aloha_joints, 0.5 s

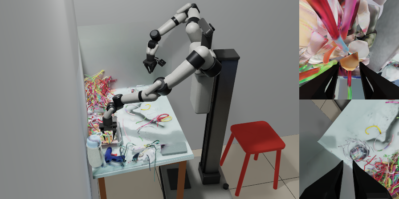R joints -65 99 -79 -124 -30 -30 -55, 265 -311 212, 0 0 -100, 61 79 0, 20. L joints -47 1 -52 -39 -47 34 -73, 557 168 43, -2 31 -95, -100 -6 0, 46. Camera 453 1585 1280, -8 -82 -56, -100 9 0
[-0.821, 0.014, -0.910, -0.681, -0.823, 0.589, -1.278, 0.51, -1.141, 1.723, -1.378, -2.165, -0.517, -0.525, -0.967, 0.23]

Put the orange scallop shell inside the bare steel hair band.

[-0.821, 0.014, -0.910, -0.680, -0.823, 0.589, -1.278, 0.51, -1.146, 1.731, -1.372, -2.160, -0.514, -0.532, -0.965, 0.24]
